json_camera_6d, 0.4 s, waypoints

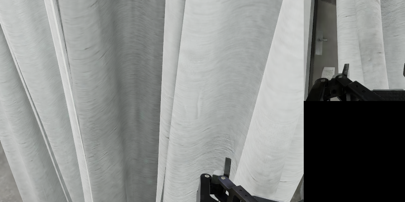R 135 87 443, 24 -37 90, -96 -20 17, 87. Camera 1814, 0 -63 -77
{"arm": {"position": [0.135, 0.087, 0.443], "rotation": [-0.119, 0.906, 0.405, -0.964, -0.204, 0.171], "gripper": 0.087}}

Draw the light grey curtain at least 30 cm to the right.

{"arm": {"position": [0.122, 0.097, 0.397], "rotation": [-0.127, 0.911, 0.392, -0.965, -0.205, 0.165], "gripper": 0.087}}
